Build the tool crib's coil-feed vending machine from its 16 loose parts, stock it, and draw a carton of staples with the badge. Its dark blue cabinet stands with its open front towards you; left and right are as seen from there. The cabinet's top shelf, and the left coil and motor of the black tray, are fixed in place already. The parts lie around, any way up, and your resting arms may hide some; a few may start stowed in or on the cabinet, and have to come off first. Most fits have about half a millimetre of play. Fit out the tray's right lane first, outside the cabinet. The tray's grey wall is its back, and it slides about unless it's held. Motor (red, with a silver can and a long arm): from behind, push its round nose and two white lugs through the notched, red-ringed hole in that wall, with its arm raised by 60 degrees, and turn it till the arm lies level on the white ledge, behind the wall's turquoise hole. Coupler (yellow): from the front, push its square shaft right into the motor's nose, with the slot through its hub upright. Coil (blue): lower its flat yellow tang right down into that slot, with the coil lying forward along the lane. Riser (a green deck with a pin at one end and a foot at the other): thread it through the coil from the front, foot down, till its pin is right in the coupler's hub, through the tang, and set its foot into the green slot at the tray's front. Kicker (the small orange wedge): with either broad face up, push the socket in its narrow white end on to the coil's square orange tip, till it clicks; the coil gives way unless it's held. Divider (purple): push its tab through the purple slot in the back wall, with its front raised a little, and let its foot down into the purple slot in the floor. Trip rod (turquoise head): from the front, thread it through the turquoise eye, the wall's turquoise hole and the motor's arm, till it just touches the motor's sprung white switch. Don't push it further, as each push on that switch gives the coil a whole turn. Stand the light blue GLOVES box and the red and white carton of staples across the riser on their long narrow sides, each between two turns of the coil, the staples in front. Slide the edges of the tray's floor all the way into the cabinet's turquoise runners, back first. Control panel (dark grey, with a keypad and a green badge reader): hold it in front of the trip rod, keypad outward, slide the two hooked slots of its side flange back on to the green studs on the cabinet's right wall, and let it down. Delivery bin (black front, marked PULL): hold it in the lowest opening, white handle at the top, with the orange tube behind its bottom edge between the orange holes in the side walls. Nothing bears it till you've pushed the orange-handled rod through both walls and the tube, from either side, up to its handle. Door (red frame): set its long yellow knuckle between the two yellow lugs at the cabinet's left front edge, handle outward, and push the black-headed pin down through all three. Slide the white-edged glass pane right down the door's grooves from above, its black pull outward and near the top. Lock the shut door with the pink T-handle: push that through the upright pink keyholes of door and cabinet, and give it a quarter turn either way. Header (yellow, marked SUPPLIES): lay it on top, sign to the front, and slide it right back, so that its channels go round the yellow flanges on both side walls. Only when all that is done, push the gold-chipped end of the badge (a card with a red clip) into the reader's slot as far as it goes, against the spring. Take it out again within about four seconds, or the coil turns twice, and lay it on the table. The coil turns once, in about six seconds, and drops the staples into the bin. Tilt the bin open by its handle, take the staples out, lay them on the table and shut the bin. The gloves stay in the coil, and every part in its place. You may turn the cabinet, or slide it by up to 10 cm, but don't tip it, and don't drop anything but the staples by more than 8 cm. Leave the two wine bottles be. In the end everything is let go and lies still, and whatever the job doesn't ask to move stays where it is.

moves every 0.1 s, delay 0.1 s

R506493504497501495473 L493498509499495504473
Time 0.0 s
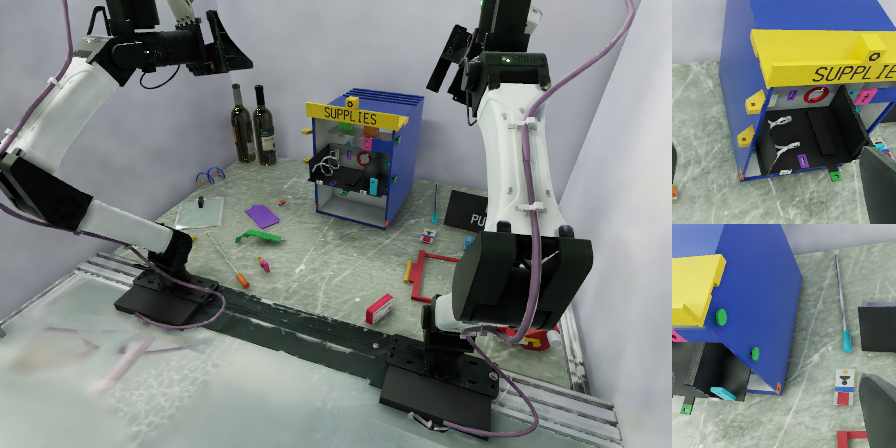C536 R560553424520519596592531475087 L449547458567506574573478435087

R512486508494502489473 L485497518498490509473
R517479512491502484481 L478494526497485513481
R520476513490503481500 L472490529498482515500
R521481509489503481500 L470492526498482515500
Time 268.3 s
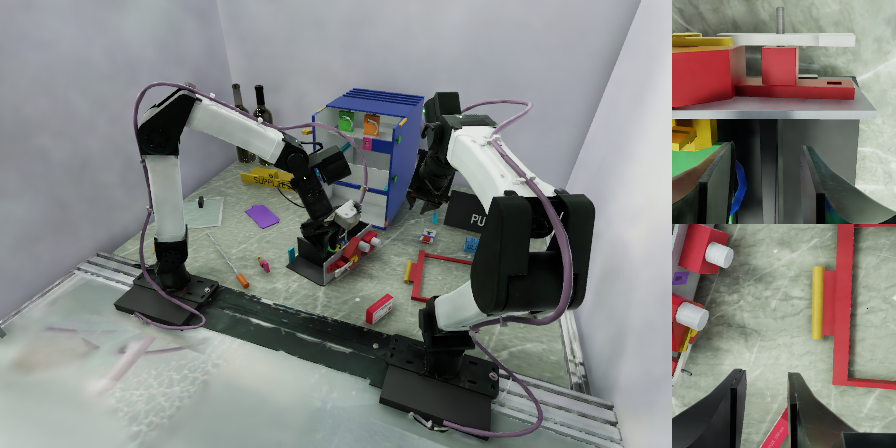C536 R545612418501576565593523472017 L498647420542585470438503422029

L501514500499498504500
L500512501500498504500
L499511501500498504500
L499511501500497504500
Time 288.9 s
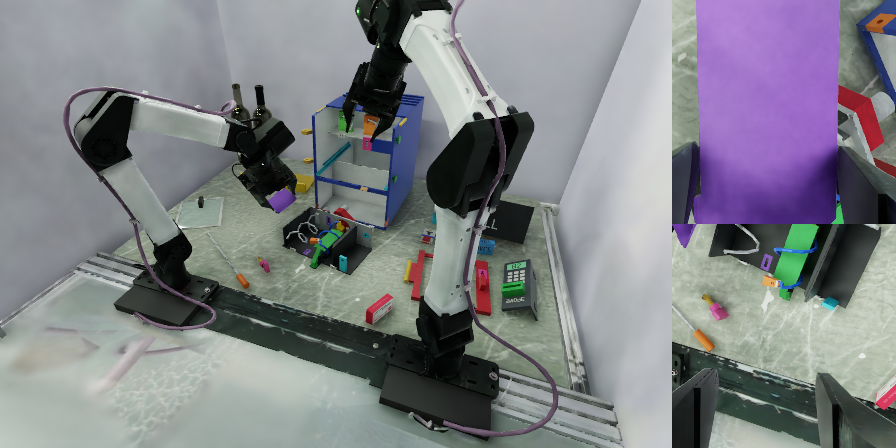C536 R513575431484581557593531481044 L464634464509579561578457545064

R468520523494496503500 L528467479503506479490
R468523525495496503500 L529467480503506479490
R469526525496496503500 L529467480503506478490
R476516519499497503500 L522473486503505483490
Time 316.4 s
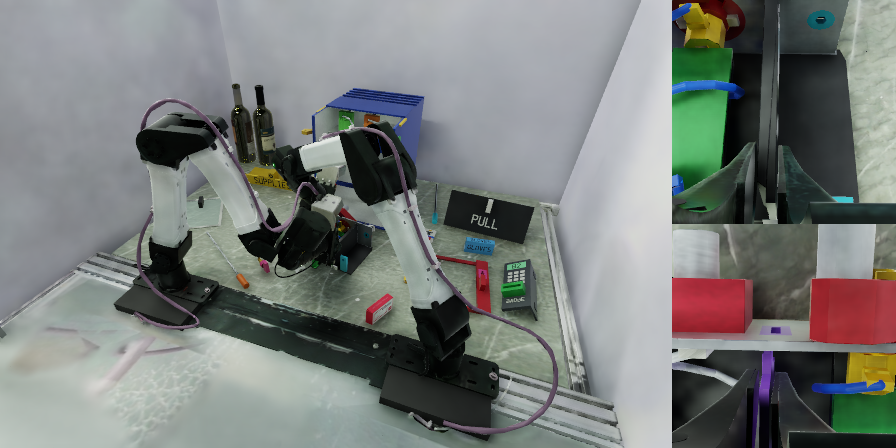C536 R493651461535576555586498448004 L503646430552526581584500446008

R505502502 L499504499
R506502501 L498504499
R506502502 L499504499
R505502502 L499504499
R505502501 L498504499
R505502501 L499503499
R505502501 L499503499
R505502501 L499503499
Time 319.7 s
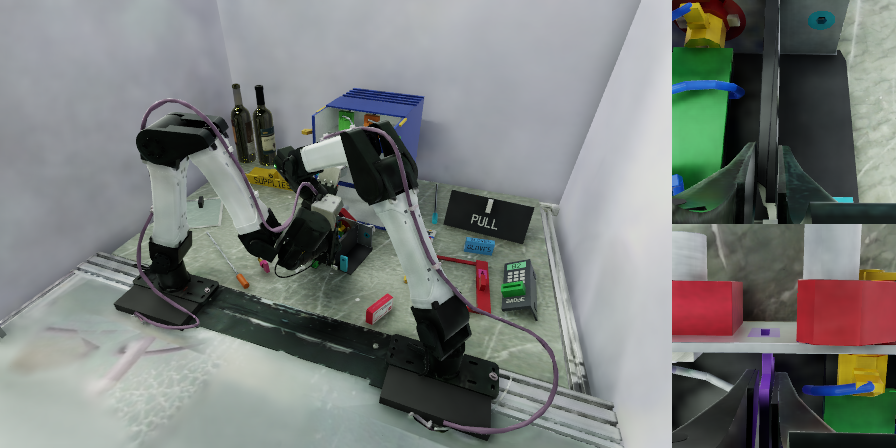C536 R495651461536576555585498447004 L503646430552526581584500446008

R498500500 L498503500
R498500500 L498503500
R498500500 L498503500
R498500500 L498503500
R498500501 L498503500
R498500500 L498503500
R498500500 L498503500
R497501501502501500497 L498503500
R496502501504501500497 L498503500
R496502501504501500497 L498503500
R497502501504501500497 L498503500
R496501500 L498503500
R496501499 L498503500
R496501499 L498503500
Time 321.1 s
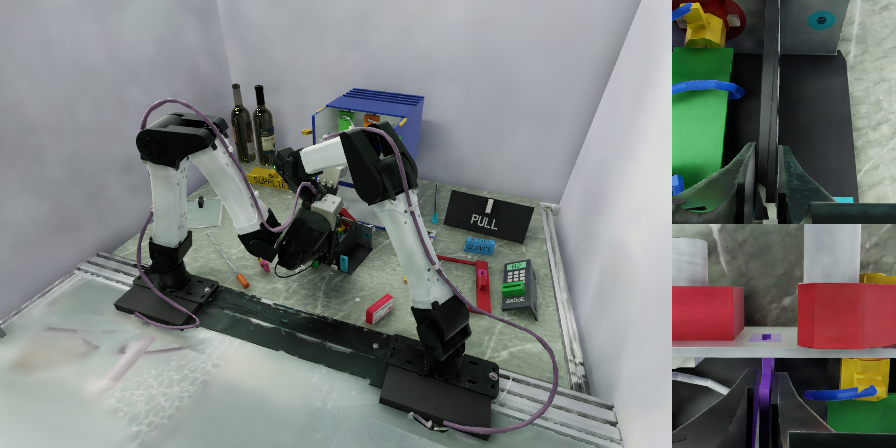C536 R495652461537574556584499446004 L503646430552526581584500446008

R496501498 L498503500
R496501498 L498503500
R497501498 L498503500
R498500498 L498503500
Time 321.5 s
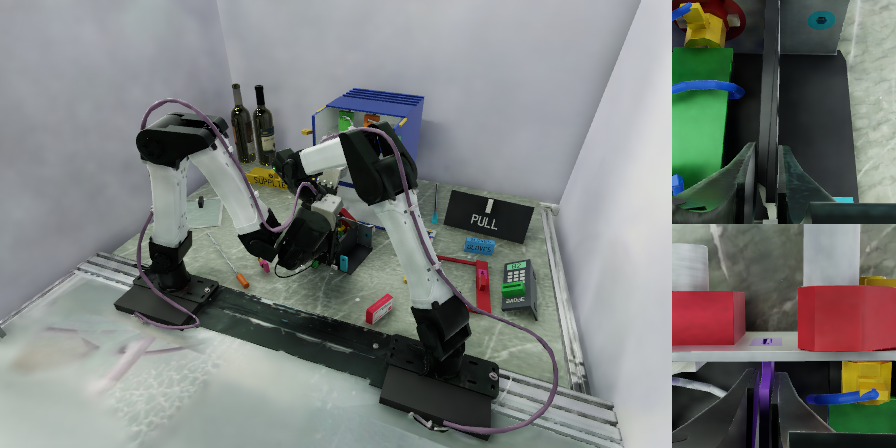C536 R495652462538573557584500445004 L503646430552526581584500446008

R498500498 L498503500
R498500498 L498503500
R498500498 L498503500
R498500498 L498503500
R498500498 L498503500
R498500498 L498503500
R498500498 L498503500
R498500498 L498503500
R498500498 L498503500
R498500498 L498503500
R498500498 L498503500
R498500498 L498503500
R498500498 L498503500
R499500498 L498503500
L498503500
L498503500
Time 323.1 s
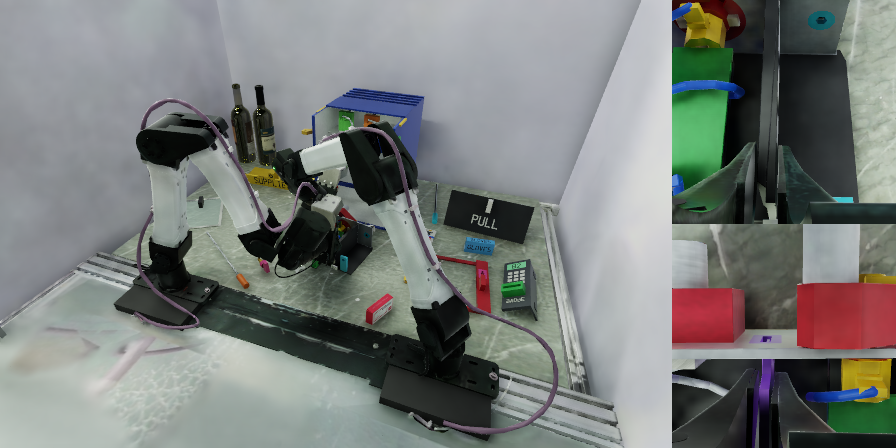C536 R495652461537573557584500445004 L503646430552526581584500446008

L498503500
L498503500
L498503500
R500501501 L498503500
R501501501 L498503500
L498503500
L498503500
L498503500
L498503500
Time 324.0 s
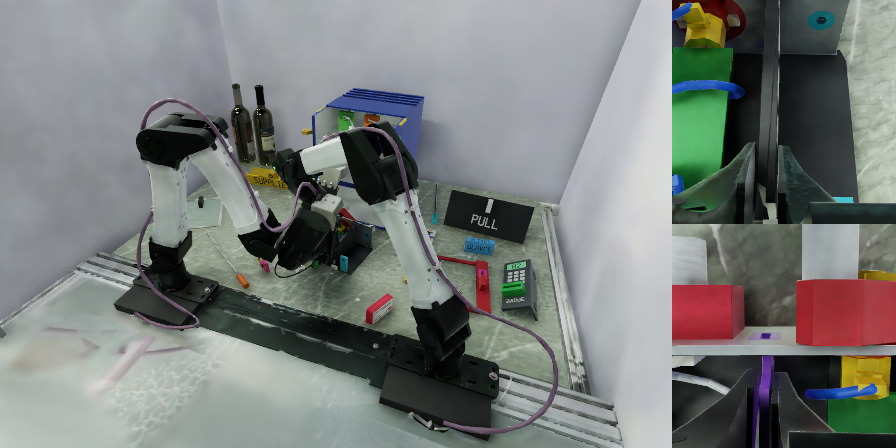C536 R495652461537574557584500446004 L503646430552526581584500446008

L498503500
L498503500
L498503500
L498503500
L498503500
L498503500
L498503500
L498503500
R502500503 L498503500
R502500505 L498503500
R503500507 L498503500
R503500509500499501497 L498503500
R502500508 L498503500
R502500508 L498503500
R501500506 L498503500
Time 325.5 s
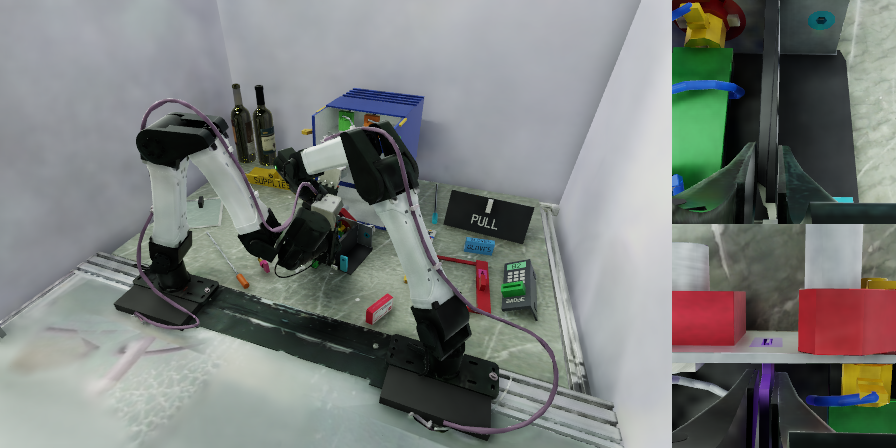C536 R495652462536574557584500446004 L503646430552526581584500446008

R501500505 L498503500
R501500504 L498503500
R501500504 L498503500
R501500504 L498503500
R500500503 L498503500
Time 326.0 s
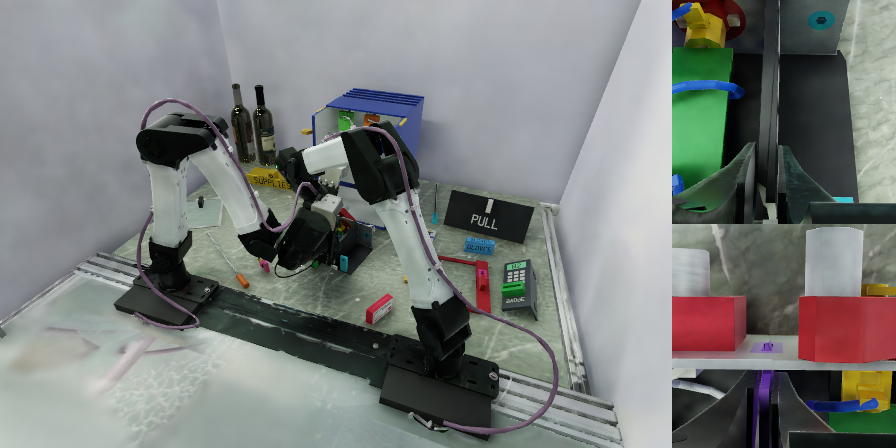C536 R495652462536574557584500446004 L503646430552526581584500446008

R500500503 L498503500
R499500502 L498503500
R499500502 L498503500
R499500502 L498503500
L498503500
L498503500
L498503500
L498503500
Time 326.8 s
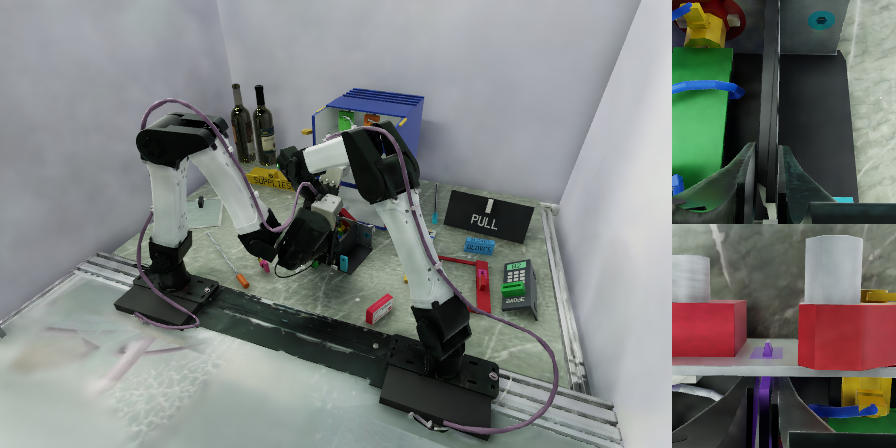C536 R496652463535574557584500446004 L503646430552526581584500446008

L498503500
L498503500
R500501502504500497497 L498503500
R501501503507500495497 L498503500
R502501503507500495497 L498503500
R503501504507501495497 L498503500
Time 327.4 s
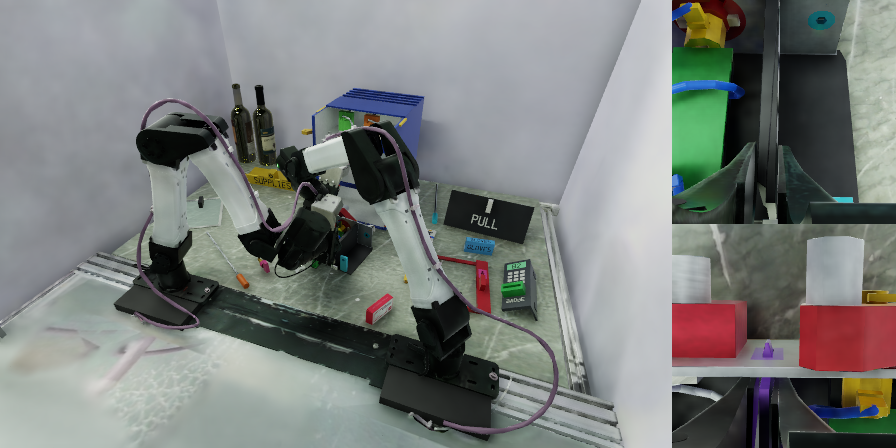C536 R496652463536574557584500446004 L503646430552526581584500446008

R502501502505501496497 L498503500
R502501501504501497497 L498503500
R502501501504501497497 L498503500
R502501501504501497497 L498503500
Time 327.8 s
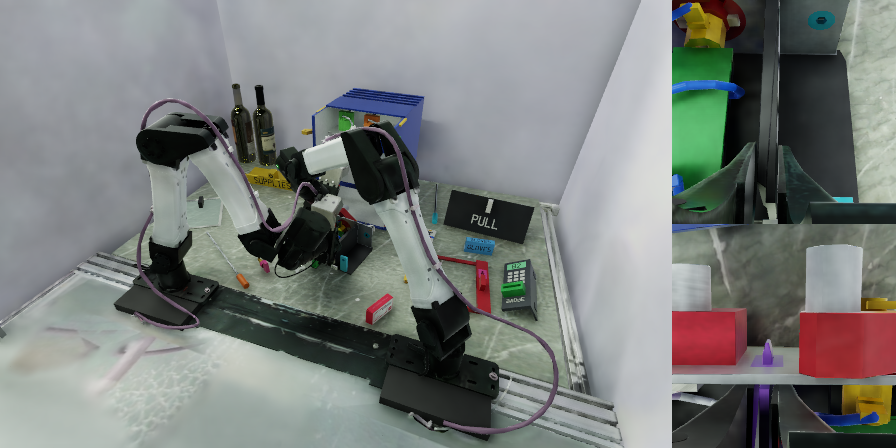C536 R496652464537573558584500446004 L503646430552526581584500446008

R502501501504501497497 L498503500
R502501501503501498497 L498503500
R502501501 L498503500
R502501501 L498503500
